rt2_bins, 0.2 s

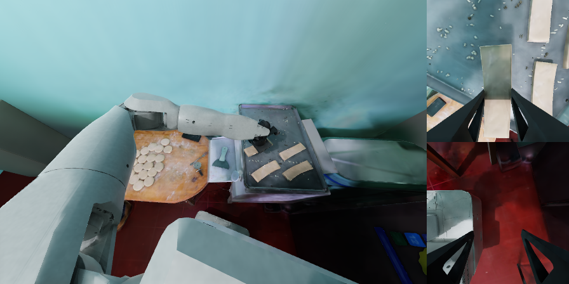R 43 -382 -237, 35 0 -94, 0 -100 0, 89. L 549 -43 313, 24 -22 -95, -68 -74 0, 45. Base. Head 18 58. Camera 141 73 925, 50 18 -85, 33 -94 -1

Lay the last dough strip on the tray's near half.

0 128 128 128 128 128 128 3 142 108 130 127 123 126 131 128 128 128 128 128
